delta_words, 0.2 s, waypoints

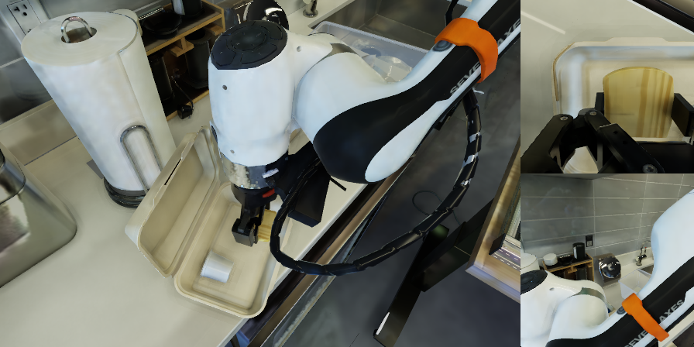R -6 497 262, 2 100 0, -32 1 -95, 64. Camera 555, 0 80 60, 100 0 0

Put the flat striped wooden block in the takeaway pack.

R left 11 down 39 away 1 tipleft 1 close 41
